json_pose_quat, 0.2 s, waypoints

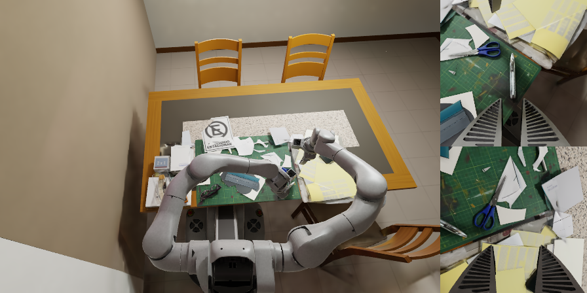R 575 -426 134, 25 -6 -97, 94 -24 26, 80. L 374 -284 111, 22 -26 -94, -77 -64 0, 33. Camera -114 38 1359, 52 0 -85, 0 -100 0
{"right": {"position": [0.575, -0.426, 0.134], "rotation": [0.103, 0.784, 0.607, 0.080], "gripper": 0.080}, "left": {"position": [0.374, -0.284, 0.111], "rotation": [0.072, 0.892, -0.417, 0.156], "gripper": 0.033}}

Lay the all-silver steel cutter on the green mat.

{"done": true}
